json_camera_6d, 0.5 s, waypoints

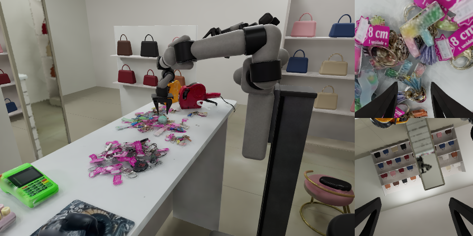R 144 -380 1179, -88 24 41, -42 3 -91, 89. L -74 -28 1169, -1 93 37, 98 -6 18, 42. Camera 413, 0 -93 -36
{"right": {"position": [0.144, -0.380, 1.179], "rotation": [0.229, 0.971, -0.069, -0.419, 0.034, -0.907], "gripper": 0.089}, "left": {"position": [-0.074, -0.028, 1.169], "rotation": [-0.195, -0.366, 0.910, 0.981, -0.064, 0.185], "gripper": 0.042}}

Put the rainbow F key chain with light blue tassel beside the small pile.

{"right": {"position": [0.144, -0.380, 1.179], "rotation": [0.229, 0.971, -0.069, -0.419, 0.034, -0.907], "gripper": 0.089}, "left": {"position": [-0.072, -0.020, 1.169], "rotation": [-0.279, -0.346, 0.896, 0.960, -0.103, 0.260], "gripper": 0.024}}
